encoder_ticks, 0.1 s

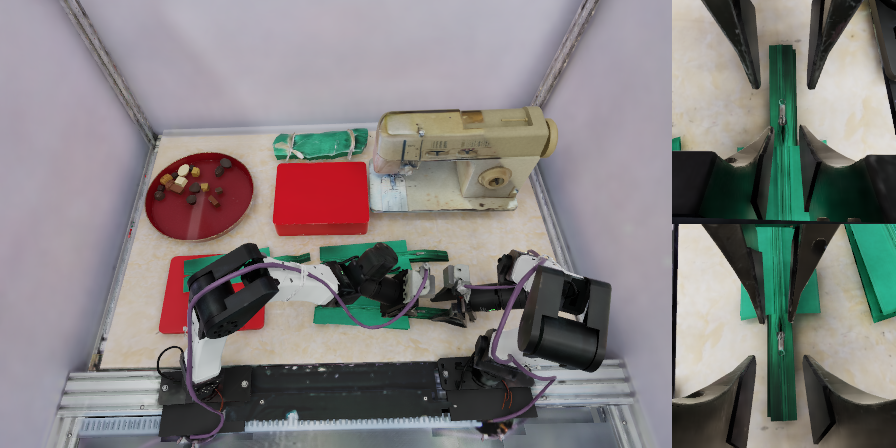R joints -21 78 25 -62 -61 -118, 138 -215 46, 11 90 -43, 99 -14 -3, 41. L joints -65 114 62 15 29 19, 144 -167 42, -14 -84 -52, -99 15 2, 22. Camera -168 6 954, 51 0 -86, -4 -100 -2
1812,2932,2332,1337,1350,709,41,1305,3342,2751,2217,2374,2267,22

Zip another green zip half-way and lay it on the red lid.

1818,2961,2320,1374,1340,689,42,1293,3366,2771,2242,2351,2248,22
